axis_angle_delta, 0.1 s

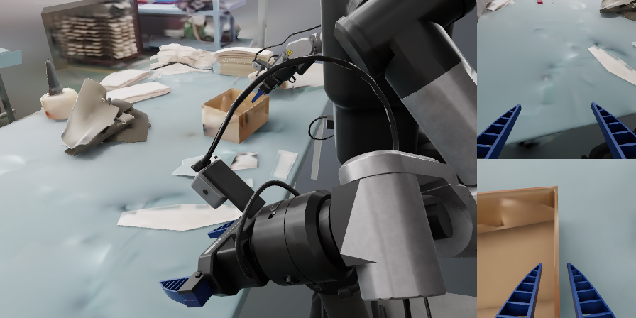R 286 -657 81, 59 -26 -77, -40 -92 0, 37. L 238 414 238, 76 -31 -57, -37 -93 2, 102. Camera 113 769 603, 15 -86 -49, -99 -17 0

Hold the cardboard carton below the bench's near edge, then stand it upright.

right position: 0.7 -0.3 -1.2; rotation: 0.63 0.28 -0.72 0.2; gripper: 0.0
